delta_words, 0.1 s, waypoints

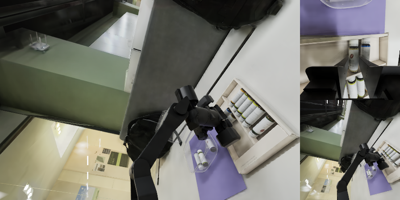R -219 368 426, -12 93 35, 25 -31 92, 23. Camera 390, -45 13 88, 29 96 0

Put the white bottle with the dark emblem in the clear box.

R down 1 tipaway 0 close 9
